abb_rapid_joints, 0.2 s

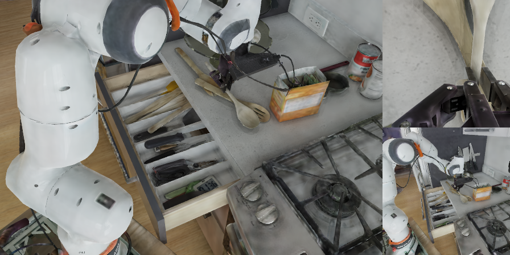R joints 12 14 -8 -118 11 135 -73, 598 62 46, 4 10 -99, -93 36 0, 11. Camera -99 -367 762, 51 42 -75, 65 -76 1
MoveAbsJ [11.9,13.7,-7.9,-117.6,11.3,134.6,-73.2], vmax, fine, tool0;
g_MoveTo 11.3;

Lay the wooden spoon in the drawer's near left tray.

MoveAbsJ [12.0,8.7,-8.4,-119.1,9.6,130.8,-72.5], vmax, fine, tool0;
g_MoveTo 0.0;
